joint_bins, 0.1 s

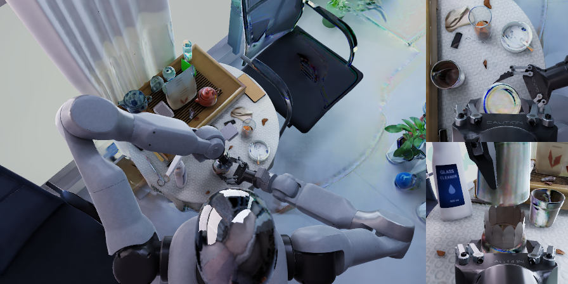R joints -42 32 -36 110 37 -4 -6, 360 -16 35, 43 75 -50, 87 -50 1, 75. L joints 121 70 -80 -119 -141 29 -33, 360 -13 155, 15 -18 -97, -78 -63 0, 70. Camera -10 46 1311, 35 -2 -94, -1 -100 2

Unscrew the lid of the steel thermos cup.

128 128 128 128 128 128 128 146 129 128 128 128 128 128 128 126
